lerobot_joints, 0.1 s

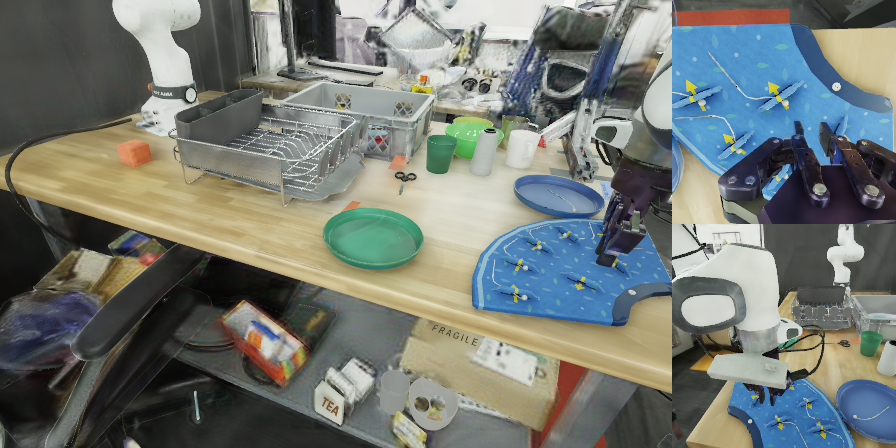R joints -11 19 0 -149 7 167 -56, 422 -92 49, 0 0 -100, -61 79 1, 24. Camera 179 524 414, 75 -38 -54, -44 -90 2
{"j1.pos": -11.1, "j2.pos": 18.5, "j3.pos": -0.3, "j4.pos": -148.6, "j5.pos": 6.6, "j6.pos": 167.5, "j7.pos": -56.0, "grip.pos": 28}

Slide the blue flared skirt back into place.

{"j1.pos": -1.9, "j2.pos": 17.6, "j3.pos": -3.0, "j4.pos": -151.2, "j5.pos": 10.2, "j6.pos": 170.0, "j7.pos": -37.9, "grip.pos": 28}
